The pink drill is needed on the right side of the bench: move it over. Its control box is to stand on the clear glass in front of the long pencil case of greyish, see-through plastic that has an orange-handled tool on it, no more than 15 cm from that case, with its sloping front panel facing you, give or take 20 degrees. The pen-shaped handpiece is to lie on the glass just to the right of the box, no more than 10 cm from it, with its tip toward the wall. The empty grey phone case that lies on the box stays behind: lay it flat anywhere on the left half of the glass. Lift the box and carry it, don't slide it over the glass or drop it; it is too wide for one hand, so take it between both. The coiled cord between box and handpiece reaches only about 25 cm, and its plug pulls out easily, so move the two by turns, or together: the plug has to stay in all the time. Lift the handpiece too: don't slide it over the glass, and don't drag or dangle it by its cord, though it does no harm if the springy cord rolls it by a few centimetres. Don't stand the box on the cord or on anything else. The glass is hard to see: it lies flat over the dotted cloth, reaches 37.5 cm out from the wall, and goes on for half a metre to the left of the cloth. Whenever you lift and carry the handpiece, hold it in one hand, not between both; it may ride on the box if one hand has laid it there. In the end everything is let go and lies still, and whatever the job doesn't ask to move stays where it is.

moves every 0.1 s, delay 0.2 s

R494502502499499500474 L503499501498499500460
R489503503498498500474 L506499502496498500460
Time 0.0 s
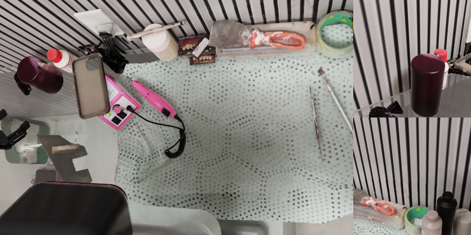C573 R557664271472559576594501533066e540640186 L349693279534558574591501458066e370650201

R486504505498497500483 L509499503496497501464
R486504505497497500500 L509499502496497501483
R485504505497497500500 L509500502496497500494
R485504504498497500500 L508500502496497500500
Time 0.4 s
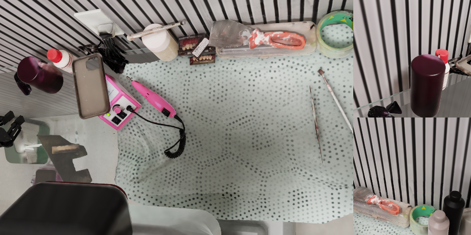C573 R552665272470561573593503536040e539641187 L351692280530562572592499462019e373651201

R485504504498497500500 L509499503496498500500e505500494
R488504504498497500500 L508499503496498500500e502499492
R488503504498497500500 L505499501496497501500
R487504504497497500500 L505499501496497501500
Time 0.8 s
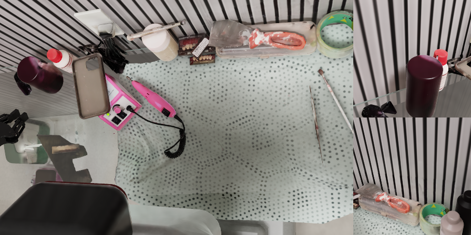C573 R546667274467564570592504539040e539642188 L355692281528566569594497465019e376652201

R485504505497497500500 L508500502496497501500
R485504505498497500500 L509500503496498501500
R486504504498497500500 L510499503496498500500e500499494
R486504504497497500500 L509498503495497500500e498497492
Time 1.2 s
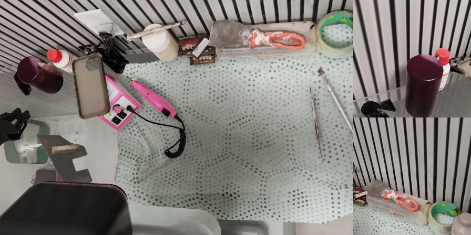C573 R541668276465566566590505542040e540642190 L357691282524571567595496470019e377652200

R486503505497496499500 L506498502495497502500
R487503504498497499500 L505499502497498502500
R488503504498497500500 L507500502497498501500
R487504504498497500500 L508500502496497500500e495497495
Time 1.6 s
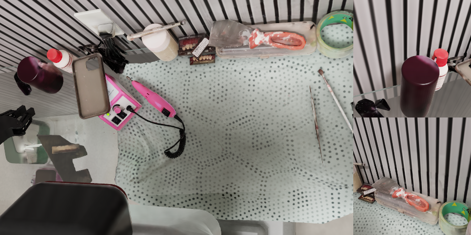C573 R536670277463569562589507546040e540643193 L360690283520575563596496474019e377652199

R486504504498497500500 L510499503496498500500e492496494
R485504504498497500500 L505499501496497501500
R485504504497497500500 L505499502495497502500
R486504504497497500500 L508499503495498501500
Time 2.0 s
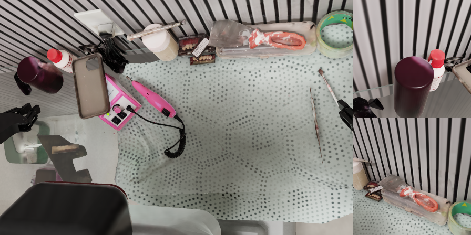C573 R530672278460571559587508549040e540644195 L363690284518578560598494479019e376651198

R486504504498497499500 L509498503496498501500e489496500
R488503503498497499500 L507499502497498501500e487495496
R487503503498497500500 L503499501497498502500
R487504503498497500500 L504500502496497501500
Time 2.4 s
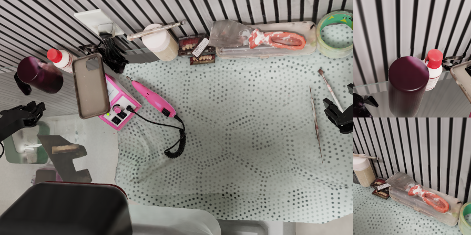C573 R525673280458573554585510552040e540645198 L367690285516582555598493483019e374651200

R486504503498497500500 L508499503496498501500
R485504503498497500500 L508499503496498501500e487497509
R485504504498497500500 L508499503496498501500e485496509
R485505503498497500500 L505498503496498502500
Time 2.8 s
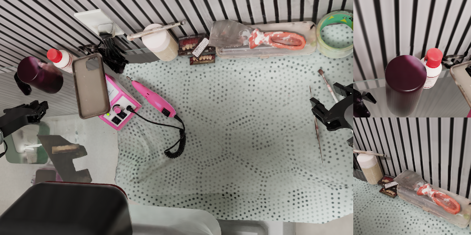C573 R520675281456575550583512554040e540645201 L370690286513585551599492488019e371651203

R486504503498497500500 L506498503496498502500
R488504503 L507499503496498501500
R488504503499498500500 L507499503496498501500
R486504502 L508499503496498501500e489496514
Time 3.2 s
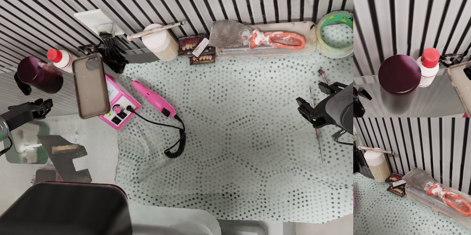C573 R514677281455576547581513557040e539646204 L373689287510588546599493492019e367650208

R485504503499498500500 L509499503496498501500e488495514
R485504503 L506499503496498502500
R485504503499499500500 L507499503496498501500
R485504503498499500500 L509499503496498501500
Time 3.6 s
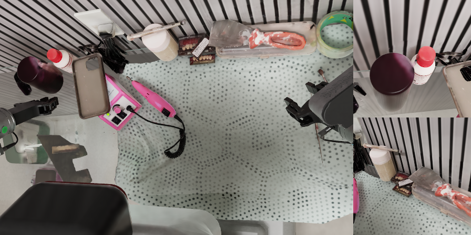C573 R509679282454577544580514558040e537648206 L376689287507591541600493497019e365649215

R485504503 L509499503496498501500e492494518
R488504502499498500500 L508499503497498501500e489493515
R487504502e499500502 L505499503497498501500
R487504502499498500500 L507500502497498501500
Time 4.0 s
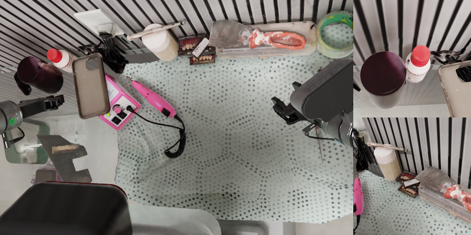C573 R503681283453578542579516559040e536649208 L380689288505593536600494501019e364648223

R487504501 L509500502497498501500
R487505502499499500500 L510500502496498501500e495493518
R485505502499499500500 L509500503496498500500e491490519
R485504502499498500500 L507499504497499501500
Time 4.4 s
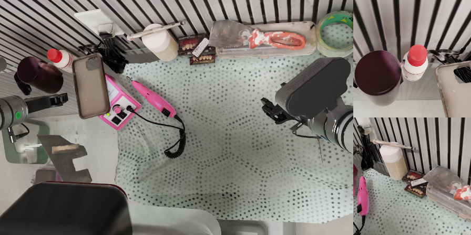C573 R498683283452578540578517560040e534650209 L383689289503595531600495506019e363647229

R485504502e500500503 L508499503497498501500
R487504502e503499501 L508500502497498501500
R490505501499499500500 L509500502497499500500e493490514
R489505501 L509501502497499500500e490488514
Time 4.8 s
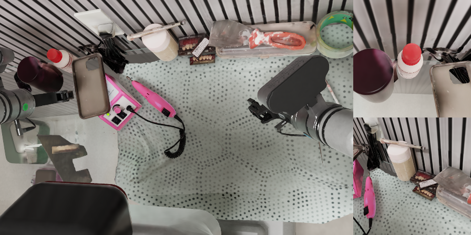C573 R492685284451579538577518562040e533650211 L386689290501596527600496509019e362644236

R486505501499498500500 L506500503498499501500
R485504501499498500500 L508500503498499501500
R486505502e503499506 L510500502497499501500e499491515
R485505502499499500500e505498505 L510500502497498500500e496488516
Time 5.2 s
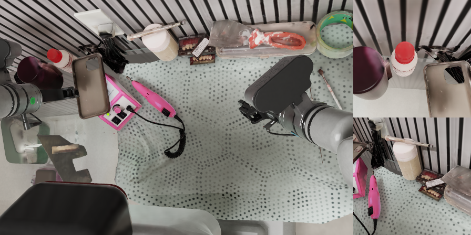C573 R487687284451580535576519563040e532651212 L389690290501597523599497511019e361641241

R488505502499498499500 L508500504498499501500
R490504502 L507500503498499501500
R488504502499499500500 L508500502498499500500e498491511
R486505501 L508501501498499500500e495488511
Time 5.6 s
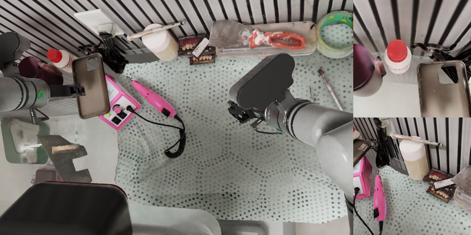C573 R482689284451580533574519564040e532651214 L393690291499598519599498514019e361638246

R485505501499498500500e504498507 L507501502498499500500
R485505501e507496508 L508501502
R488505502499498500500 L509501502498499500500
R488505502 L509501501e499489512
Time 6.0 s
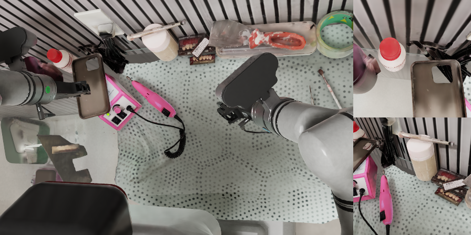C573 R476691284450581531573521565040e531651216 L396690292499599516599498516019e361635250

R487504502499499500500 L509501501498499501500e497486513
R487504501e503498510 L505500503
R488504502499499500500e506496510 L506500503
R491504502499498499500 L506501501499499500500
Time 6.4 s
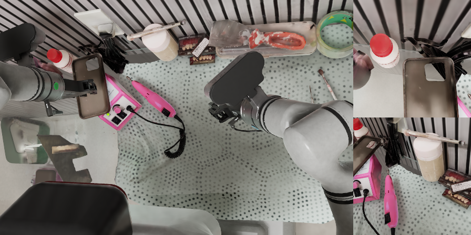C573 R471693284449581529572522565040e531651218 L399691292498599514598499518019e361632254

R491503502 L506501501e498491507
R491502501 L505501501e496489507
R492502501499499500500 L503500502
R492502501e506496508 L503500501499500500500
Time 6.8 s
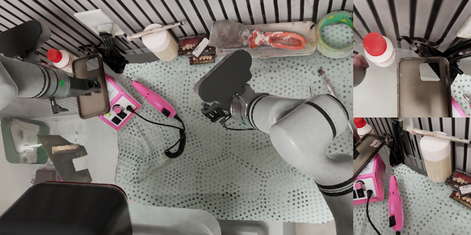C573 R467694284449582527571522566040e532650221 L401691292498599513598499519019e362631256

R493502500e508495507 L504501500
R496502501 L505501500
R496502501500499500500 L504501500e498492505
R495502501 L503501501e496490506
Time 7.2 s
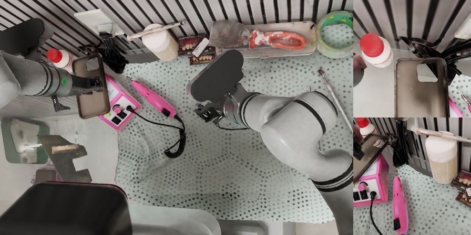C573 R465695284449582526571523567040e532650223 L402692293498599512598500519019e362629258

R494502501 L501499502500499500500
R495502501499499500500e505496507 L502500501
R495501501e506495508 L503500500
R496501501 L503501500
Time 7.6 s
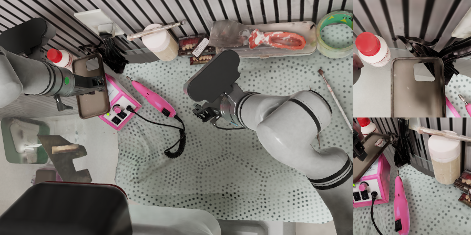C573 R463696285449582525570524567040e532649224 L403692293498599512598499520019e362627259

R496501500 L502501500499500501500e501494505
R496502501 L502501500e500493506
R495502501 L503499502
R494502501499499500500e503497507 L503500501
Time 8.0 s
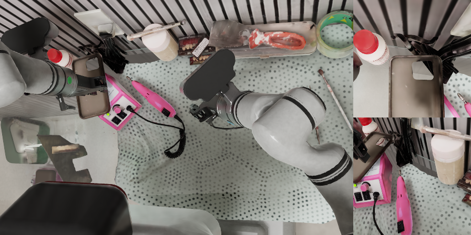C573 R461697285449582524570524567040e533649226 L404692293498599511598500520019e362626260

R495501501e505496507 L502501501
R499499501
hold
hold
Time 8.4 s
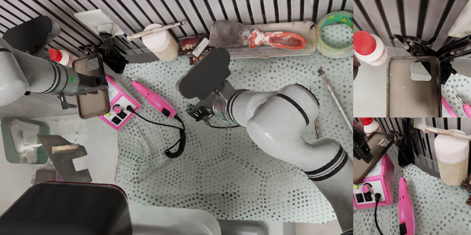C573 R460697285449583523570524568040e533648227 L405692293497599511598500520019e362625261

hold
L501506502
L500510504
L500511504
L500507502
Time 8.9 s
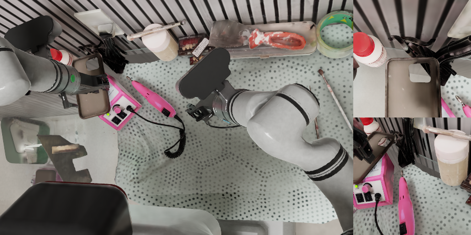C573 R460697285449583523569524568040e534648228 L405694294497599511598500519019e363626260

L500506500
L499506499
L499507499
L500506500
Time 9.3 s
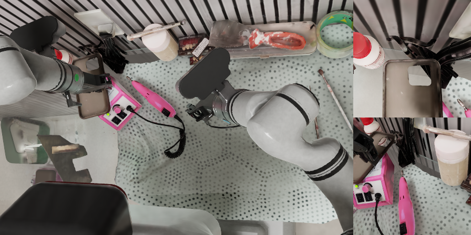C573 R460697285449583523569524568040e534648228 L405697295497599511598500520019e363627260

L500506500
L500506499
L500506499
L500503499
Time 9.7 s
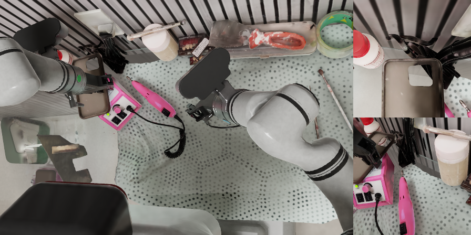C573 R460697285449583523569524568040e534648228 L405699295497599511598500520019e363628259

hold
hold
hold
L500501500499499500482
L500500500499499500482
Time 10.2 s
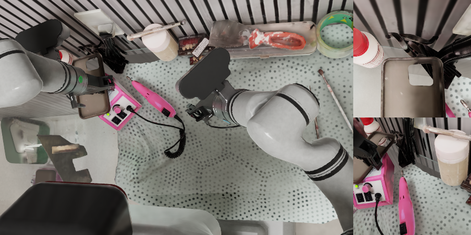C573 R460697285449583523569524568040e534648228 L405700295497599511598500520019e363628259

L500499500500500499491
hold
hold
hold
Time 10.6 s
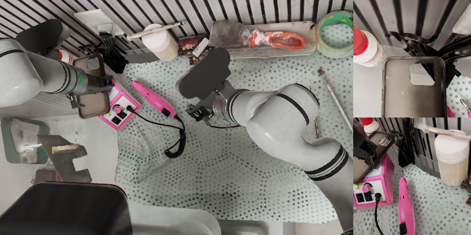C573 R460697285449583523569524568040e534648228 L405700294498599510598500520003e363628259

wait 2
R497501501 L498496497
R494501501501499499500 L497491493500502500498
R492502501 L495489491500503501498
R492501501501499498500 L494489491
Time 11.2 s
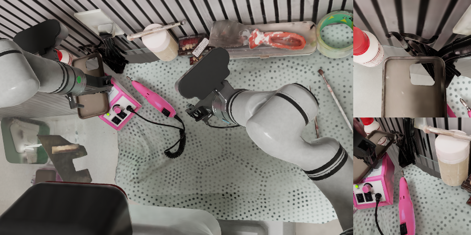C573 R459697285449583523569524568040e533648228 L405698293498599510598500519003e362628258

R492502502 L494489491499502500498
R491501502501499498500e500497509 L493490491
R494501501e503496508 L495493493500501500498
R496500503502499499500 L493497492500503501498
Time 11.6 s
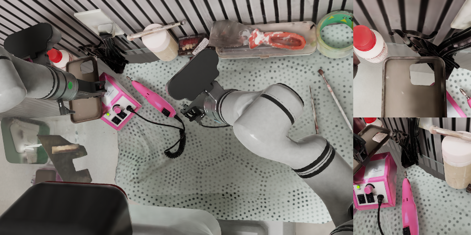C573 R455698285450584523569522569040e531648231 L403693290499599510599500515003e359626258

R495502503502499499500 L490499490500505501498
R492502502501499498500 L488500488500506500498
R492501501 L488501488500506500498
R492501501501499499500e500496510 L488500489500505500498
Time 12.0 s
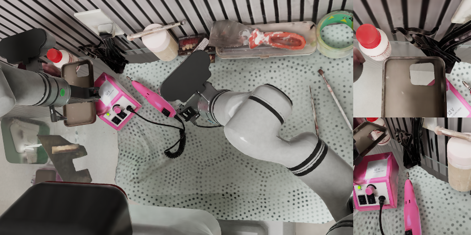C573 R453698286452584524569519570040e531647233 L400692286499599511600500508003e356625255

R493502501501499498500e501495510 L489500488500505500498
R495501503 L490500490500504500498
R494501503502499499500 L490501491499504500498
R492502501501499499500 L490501490500505500498
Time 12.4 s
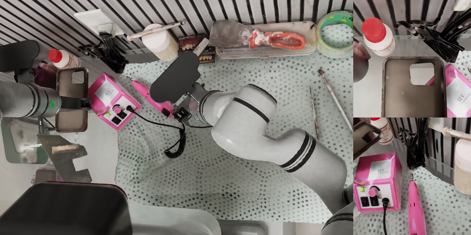C573 R451699286453585524568517571040e529646237 L396692282500599511600500501003e351625250

R491501502501499498500e497496511 L489501489500506500498
R491501502e497495513 L488501488500506501498
R492501503502498498500 L488501489500505501498
R493502503 L489501488499505500498
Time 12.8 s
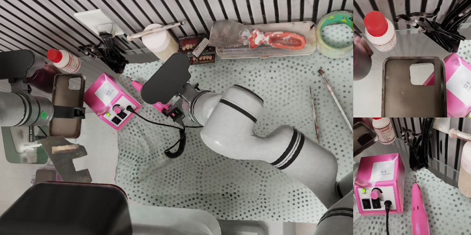C573 R447699286454586525567515572040e527646239 L392693278501599511600500492003e346624246

R493501501501499499500 L491501491499504500498
R492501501501499498500 L491503492500504500498
R490502502e495494514 L490505492500505500498
R488502502501499498500e495492515 L487506491500505500498
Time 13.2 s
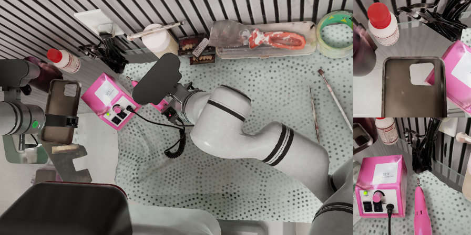C573 R445700287456586525567512573040e525645243 L389693275502599510599500485003e342622240

R490501503502498498500 L488505491500505500498
R489501503502498498500 L488505491500505500498
R489502502 L489505492500505500498
R490501501501499499500e494493512 L490505492500504501498
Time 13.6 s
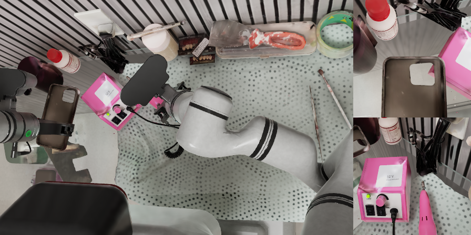C573 R440700288458587526566510575040e523643247 L384695271503599510597500476003e339621234

R491501501501499498500e496491514 L491505494500503501498
R493500503 L492505494500503500498
R494501502 L492505495500503500498
R494501501501499499500 L493505495
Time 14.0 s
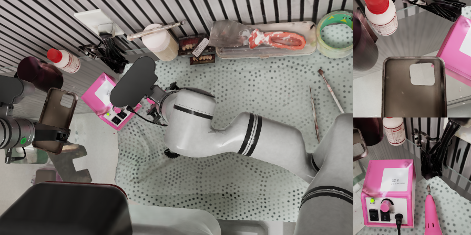C573 R437701288459588526565508576040e520641251 L381697269503599510596500470003e337620228

R494501501e497493510 L494504496500502500498
R494501501e498491511 L495504496
R496501502 L495504496499502500498
R497501502501499499500 L496504496
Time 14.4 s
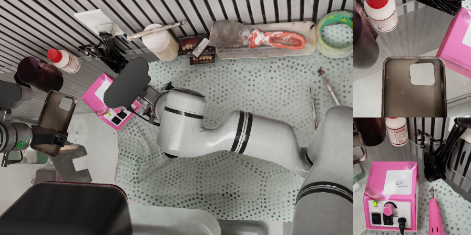C573 R435701288460588526565507576040e518639253 L379699267503599510595500467003e336619225

R496501500 L496504496500502500498
R495500500 L496503496
R496501501e498491509 L495503496500501501498
R497501501501500499500e498490511 L496503496500502500498
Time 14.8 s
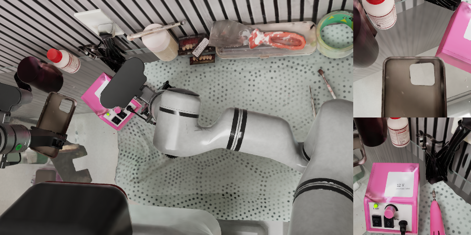C573 R433701288460588527564506577040e517638255 L378700267504599510594500465003e335618222

R498500503 L496503497
R497500502 L496503497499501500498
R496501501500499499500 L496503497499502501498
R495500501e496493507 L497503497
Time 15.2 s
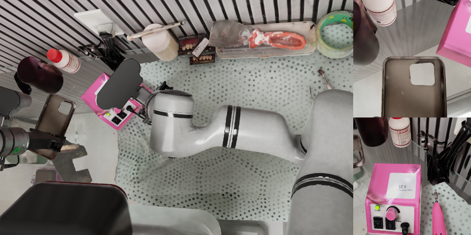C573 R432702289461588527564504577040e516635258 L376701266504599510593500462003e334618220

R495500500e497492508 L496503497500502500498e500502492
R498500501 L497502497e500502492
L499502498
hold
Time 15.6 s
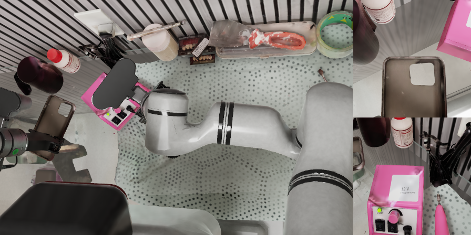C573 R431702289462588527563504577040e515634260 L375702265504599509591500460003e334618219

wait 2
R500503500498500502500 L500506500
R500505500496500503500 L500511500
R502507500495501503500 L501512499
R501506500496501504500 L502511499
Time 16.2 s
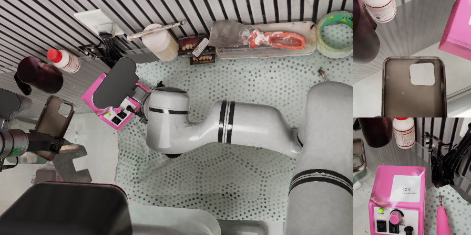C573 R431703289460588524563507578040e516634259 L374704265504599509592500460003e335619218

R501505500496501504500 L501510499
R501503500497501502500e506496502 L501507499
R501504500e503496503 L500505499
R500506501 L500505499
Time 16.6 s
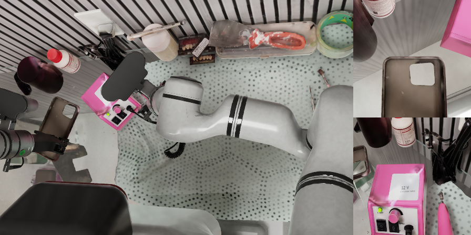C573 R431705288456588520563514576040e519634259 L375708265504599509592500460003e336621217

R501507501 L500506499
R500507500 L501505499
R500506499 L501504499
R500506499 L501504499
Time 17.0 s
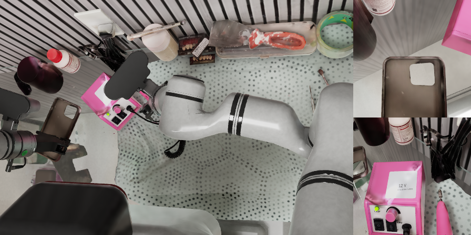C573 R431707289456588520563514576040e519634259 L375709265504599509592500460003e336622217

R500505499 L500504499
R500505500499500501500 L500504499
R500505500 L500504499
R500506499 L501504499
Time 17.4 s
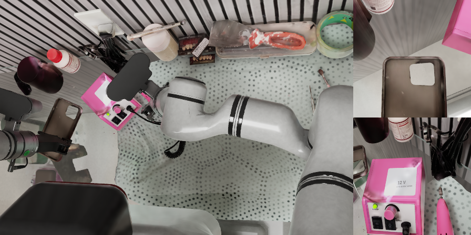C573 R431709289456587520563514577040e519634258 L375711265504599509592500460003e337623216

R500505499 L501504499
R500505499e501497503 L501504499
R500505500e501496503 L500504500
R500504502 L500504500
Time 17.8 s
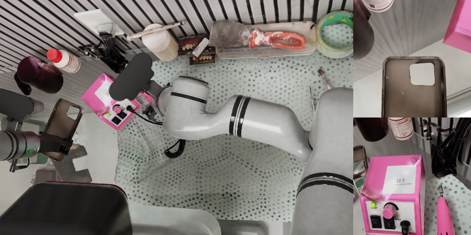C573 R431711288455587519563516576040e519635258 L375712265504599509592500460003e337624216

R500504501 L500504499
R500503499 L501503499
R499502499
hold
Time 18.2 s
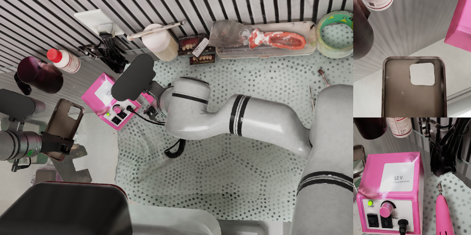C573 R431712289455587519563515576040e519634259 L375713265504599509592500460003e337624216

hold
hold
hold
R500500500500500500475 L500498500500500500540
R500500500500500500475 L500496500500500500540
